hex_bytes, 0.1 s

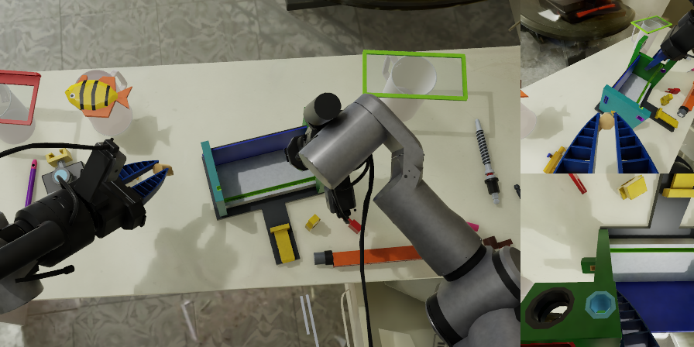R 95 1033 345, -7 97 24, -97 0 -26, 19. L -163 943 279, 63 51 58, 74 -18 -65, 18. Camera 1125, 0 96 28, 100 0 0

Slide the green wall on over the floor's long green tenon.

80C7F580680F80A80AA1F800800800800800800F9F
